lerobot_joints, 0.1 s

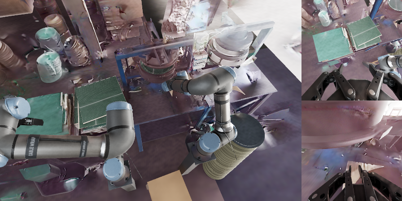R joints -76 -121 -105 -176 -88 181, 639 -292 10, 73 15 -67, 20 -98 0, 28. L joints -6 -76 -77 -121 72 102, 247 608 515, 30 -10 -95, -30 -95 0, 88. Camera -231 138 1261, 52 -13 -85, -26 -97 0
{"right_j1.pos": -75.5, "right_j2.pos": -121.3, "right_j3.pos": -105.2, "right_j4.pos": -175.7, "right_j5.pos": -88.3, "right_j6.pos": 181.5, "right_grip.pos": 33, "left_j1.pos": -6.0, "left_j2.pos": -75.5, "left_j3.pos": -77.0, "left_j4.pos": -121.5, "left_j5.pos": 72.3, "left_j6.pos": 101.6, "left_grip.pos": 100}

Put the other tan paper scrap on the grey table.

{"right_j1.pos": -75.7, "right_j2.pos": -122.3, "right_j3.pos": -104.3, "right_j4.pos": -175.5, "right_j5.pos": -88.4, "right_j6.pos": 181.3, "right_grip.pos": 32, "left_j1.pos": -6.0, "left_j2.pos": -75.5, "left_j3.pos": -77.0, "left_j4.pos": -121.5, "left_j5.pos": 72.3, "left_j6.pos": 101.6, "left_grip.pos": 100}
